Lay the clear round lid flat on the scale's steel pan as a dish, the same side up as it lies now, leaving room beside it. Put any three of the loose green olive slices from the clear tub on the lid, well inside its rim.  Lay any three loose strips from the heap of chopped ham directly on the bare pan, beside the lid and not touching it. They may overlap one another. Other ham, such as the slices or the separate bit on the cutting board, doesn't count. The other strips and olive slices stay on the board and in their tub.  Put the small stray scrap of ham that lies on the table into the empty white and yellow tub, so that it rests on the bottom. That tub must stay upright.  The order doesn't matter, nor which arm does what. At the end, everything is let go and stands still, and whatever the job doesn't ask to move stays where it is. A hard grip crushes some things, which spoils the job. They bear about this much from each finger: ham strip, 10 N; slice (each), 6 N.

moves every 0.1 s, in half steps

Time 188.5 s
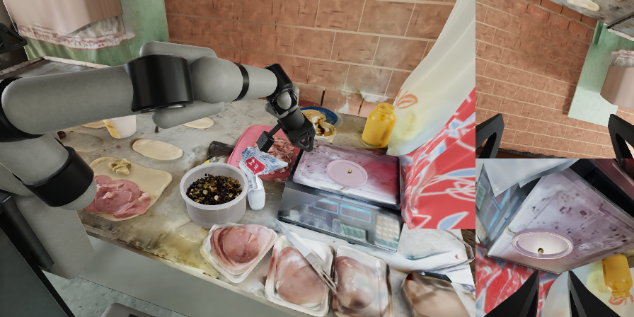C537 R546615414551586510475504597024e472540345 L347559454527535590406529517089e284606384

R430494494494476513500
R430494494492476513500
R430494494491476511500
R429496494493476511500
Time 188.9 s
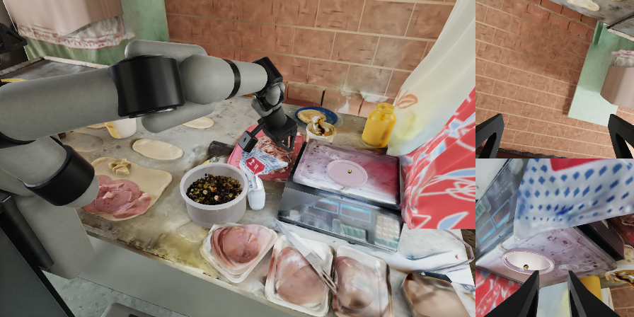C537 R532615413541591512458507591024e470538340 L347559454527535590406529517089e284606384

R429496494493476511500
R430496494492476513500
R429496496492476513500
R427498497493476511500
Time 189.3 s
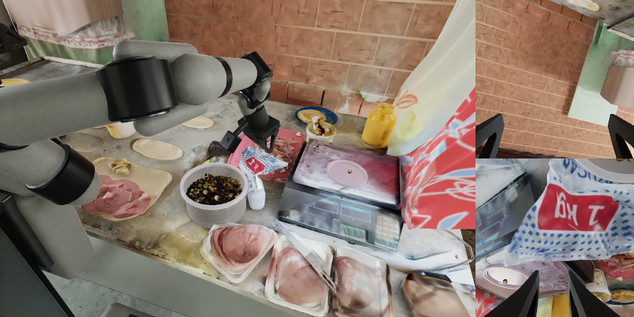C537 R517615411530594512443508582024e468537336 L347559454527535590406529517089e284606384

R427496497493476511500
R427498495492476513500
R429496494492476513500
R425498496492474513500
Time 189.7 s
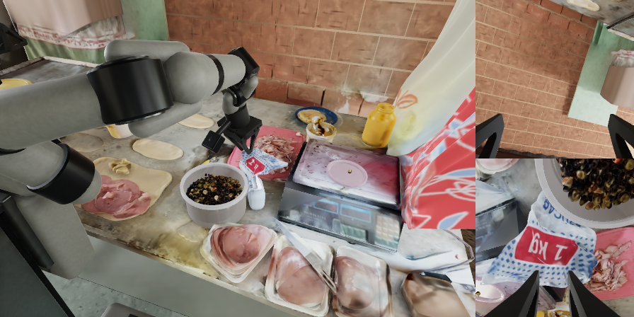C537 R503615409521597509429508570024e467536334 L347559454527535590406529517089e284606384

R425496497494476513500
R426504499492474513500
R424510500492472515500
R430526500492476515500
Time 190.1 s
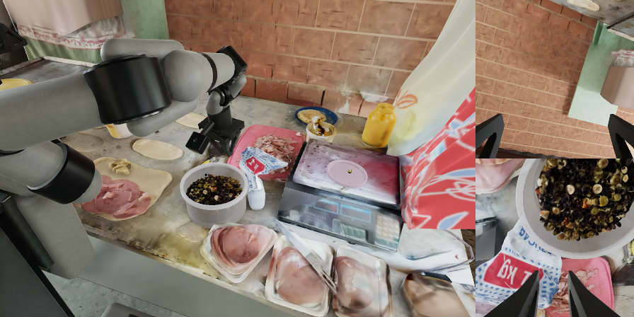C537 R490616408510599506418505557024e467536334 L347559454527535590406529517089e284606384

R435538503494478513500
R448554503492482509500
R453560505494484508500
R460566507494486508500
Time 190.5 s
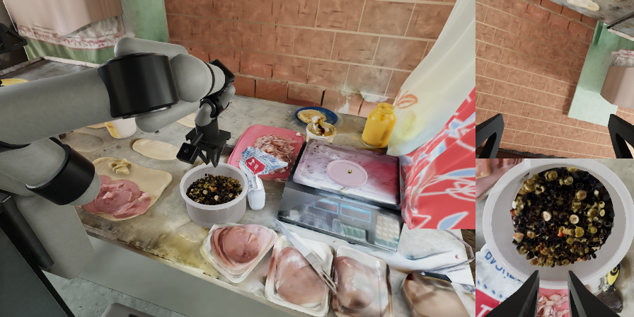C537 R481626407504600501411503546024e468537339 L347559454527535590406529517089e284606384

R463566504495486510500
R476542504498492507500
R482536504
R487538506501498502500
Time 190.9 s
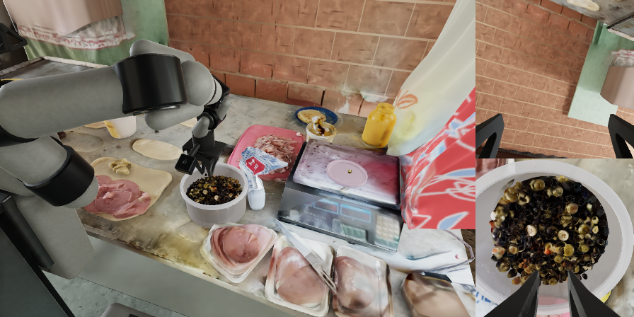C537 R477635408501600500409501541024e471539343 L347559454527535590406529517089e284606384

R484544503499496503500
R486528503
R491522503
R494522502
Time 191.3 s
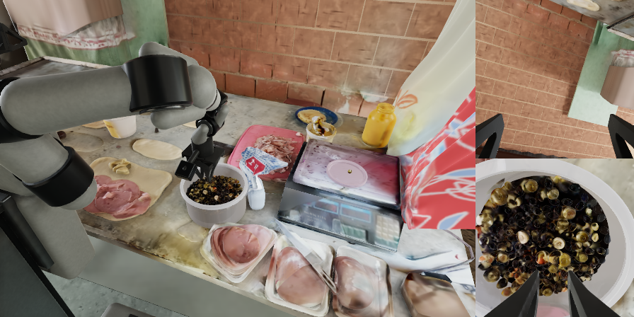C537 R476640409501600500408501540024e472540346 L347559454527535590406529517089e284606384

R494524500
R494520500
R494518500
R494518500
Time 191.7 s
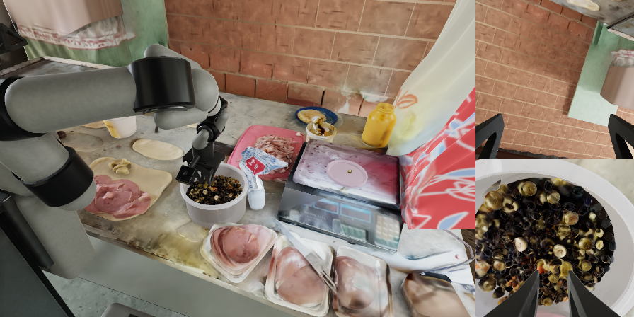C537 R476644409501600500408501540024e473541347 L347559454527535590406529517089e284606384

R492518501
R492516501
R494510500
R494504502
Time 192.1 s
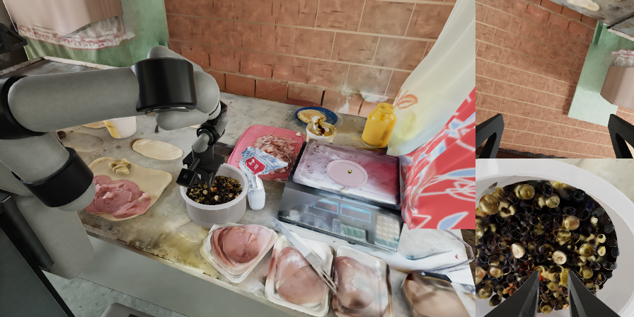C537 R476646409501600500408501540024e473542348 L347559454527535590406529517089e284606384

R494502502
R494502502
R494502502
R494502502
R496502501
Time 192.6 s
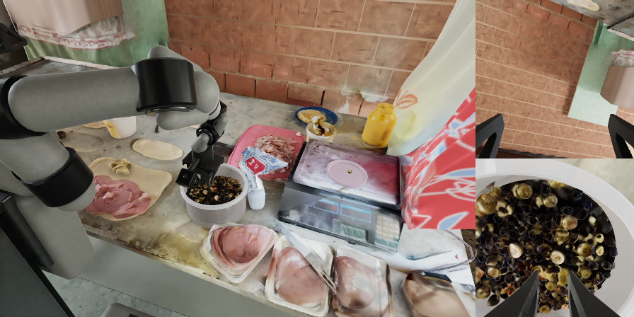C537 R476646409500600500408500540024e473542348 L347559454527535590406529517089e284606384

hold
hold
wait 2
R497518499
R495534497
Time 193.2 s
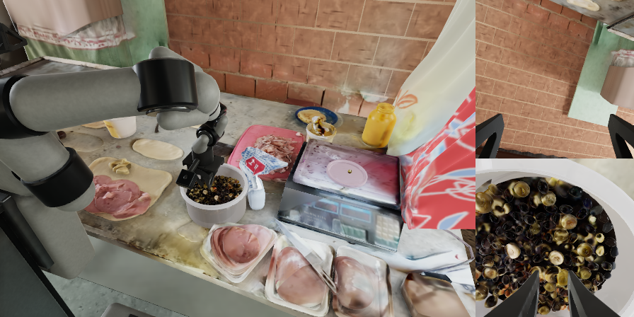C537 R475648409501600501408500540024e474542349 L347559454527535590406529517089e284606384

R493536492
R494528494
R498514501
R497508499
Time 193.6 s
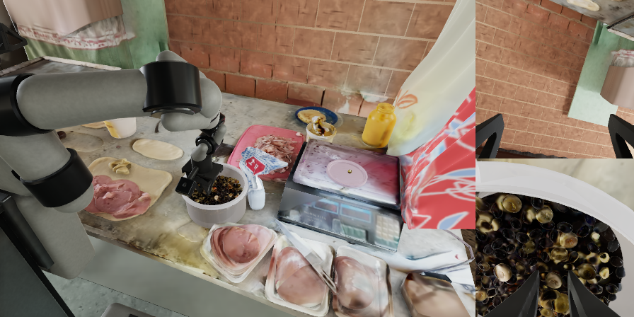C537 R475653408500600500408500540024e475544351 L347559454527535590406529517089e284606384

R500502500500498500488
R500502500500498500488
R500500500500500500492
hold
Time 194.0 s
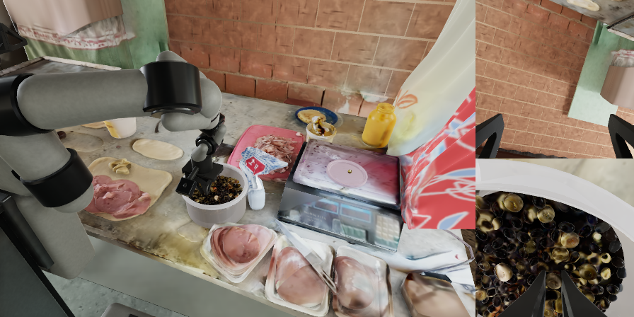C537 R475653408501600500408500539013e475544350 L347559454527535590406529517089e284606384

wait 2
R500486500
R500470500
R499428503
R504396501
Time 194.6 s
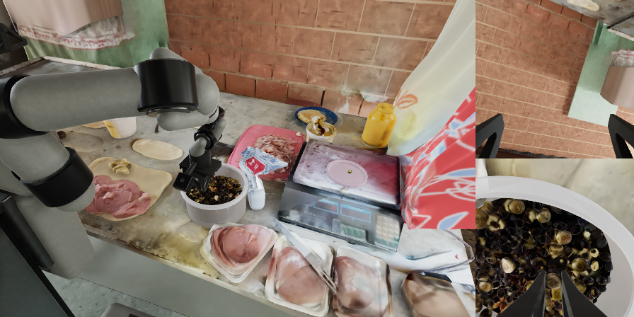C537 R473646407499600498408500539013e473542348 L347559454527535590406529517089e284606384

R507424508
R507468508
R505498496
R505500496
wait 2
R520460497501506497500
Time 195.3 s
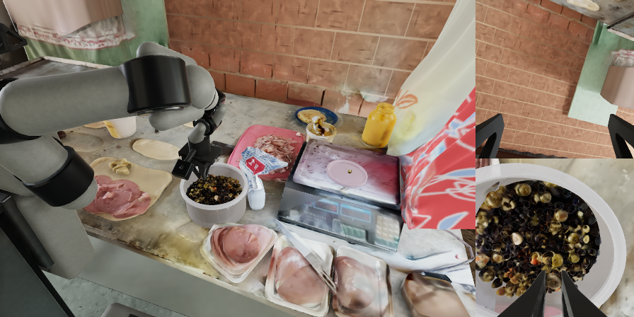C537 R474638408500600500408500539013e471539343 L347559454527535590406529517089e284606384

R535420497504514494500
R556396498508520491500
R562392503511520490500
R566420501511522488500
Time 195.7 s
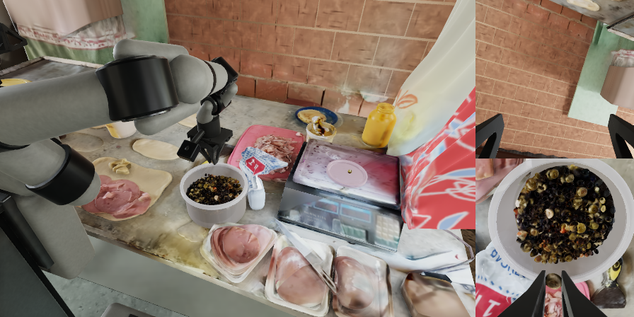C537 R484621407506600503414503551013e468537336 L347559454527535590406529517089e284606384

R568444501511526488500
R570468502509528489500
R573480503511528488500
R573490505511528488500
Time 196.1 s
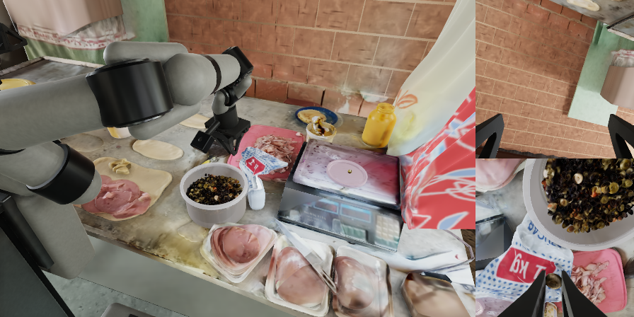C537 R498615408515599508425506566013e467537333 L347559454527535590406529517089e284606384

R575496503509528489500
R577500502508528487500
R575502503509526489500
R573500503509526489500
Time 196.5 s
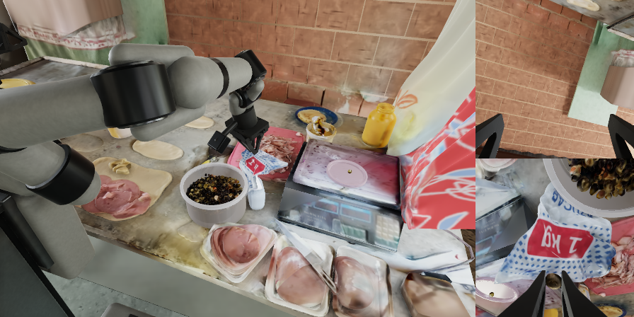C537 R512615409525596510439507579013e468537334 L347559454527535590406529517089e284606384

R577500502509528489500
R573500505509526489500
R575500503508526487500
R571500504509526489500
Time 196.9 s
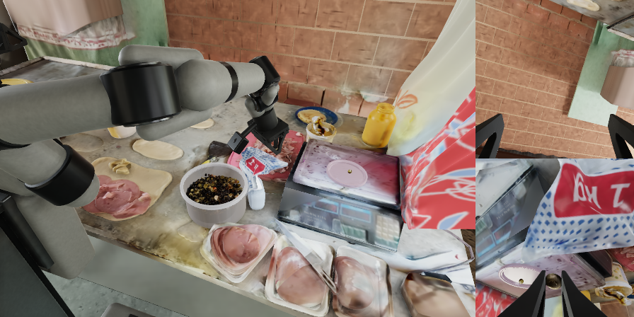C537 R527615409535593511456506590013e470538336 L347559454527535590406529517089e284606384

R571500506509526489500
R573500505509526489500
R571502506507526489500
R571502506509526489500
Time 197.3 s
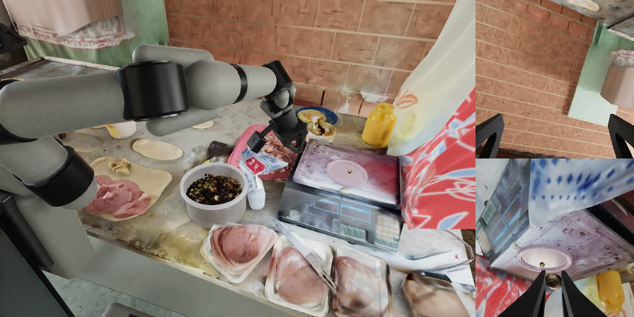C537 R542615410545589509474504596013e472540341 L347559454527535590406529517089e284606384

R570502506509526489500
R570504506504516494500
R570502508503508497500
R568504509501504497500
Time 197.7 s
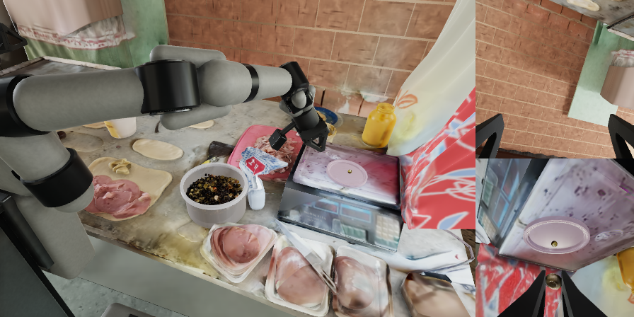C537 R557614411550586506486501599013e475543350 L347559454527535590406529517089e284606384

R565510506499504498500
R563522506
R559534508500502500500
R546558504
